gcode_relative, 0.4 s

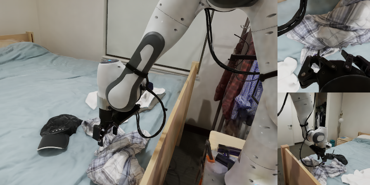R 534 26 64, 0 1 -100, 13 99 1, 88. Camera 198 550 581, 35 -84 -42, -91 -42 9

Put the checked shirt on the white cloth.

G91 G1 X0.4 Y-0.2 Z-11.5 A0.0 B0.2 C0.1 S88.4
